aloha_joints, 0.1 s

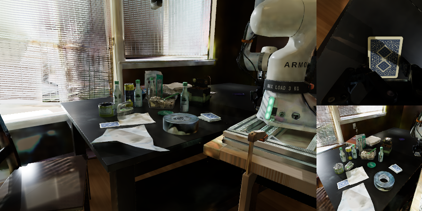R joints -52 35 -10 -133 26 167 -20, 203 -452 8, 0 -1 -100, 90 43 0, 62. Camera -184 778 309, 70 -67 -24, -70 -72 0
[-0.905, 0.618, -0.173, -2.315, 0.451, 2.914, -0.341, 0.70]

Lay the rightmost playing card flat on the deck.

[-0.881, 0.579, -0.191, -2.343, 0.442, 2.898, -0.326, 0.25]
